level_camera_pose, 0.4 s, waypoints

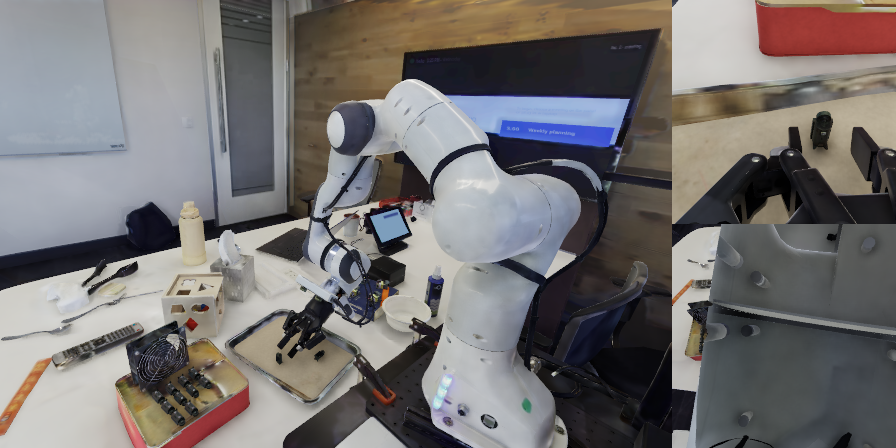R -98 626 708, -60 52 -61, -71 0 70, 41. Camera 664, 2 35 94, 100 -6 0
R476657427440552439429500570041

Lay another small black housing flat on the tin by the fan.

R473659426440553440429500570042
